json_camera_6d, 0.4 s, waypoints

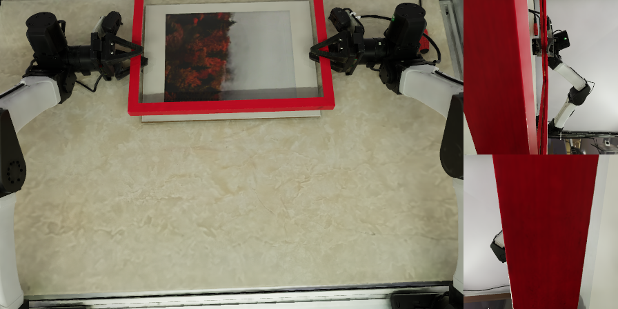R 187 -226 780, -100 1 4, 4 28 96, 20. L -204 -218 776, 100 -7 6, 4 -24 -97, 43. Camera 758, 0 -25 -97
{"right": {"position": [0.187, -0.226, 0.780], "rotation": [0.000, -0.959, 0.283, 0.042, 0.283, 0.958], "gripper": 0.020}, "left": {"position": [-0.204, -0.218, 0.776], "rotation": [-0.084, -0.967, 0.240, 0.038, -0.244, -0.969], "gripper": 0.043}}

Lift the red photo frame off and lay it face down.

{"right": {"position": [0.187, -0.225, 0.775], "rotation": [-0.021, -0.966, 0.259, 0.039, 0.258, 0.965], "gripper": 0.007}, "left": {"position": [-0.198, -0.211, 0.783], "rotation": [-0.050, -0.963, 0.266, 0.024, -0.267, -0.963], "gripper": 0.044}}
